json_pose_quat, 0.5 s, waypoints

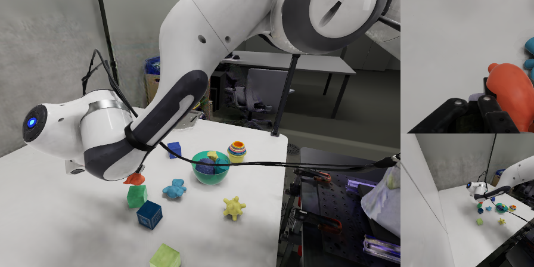R 699 81 152, 0 -65 -76, -99 11 -10, 30. Camera 318 479 571, 33 -80 -50, -93 -38 0
{"arm": {"position": [0.699, 0.081, 0.152], "rotation": [0.222, 0.612, -0.713, 0.262], "gripper": 0.030}}

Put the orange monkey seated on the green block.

{"arm": {"position": [0.710, 0.087, 0.145], "rotation": [0.308, 0.628, -0.573, 0.428], "gripper": 0.000}}
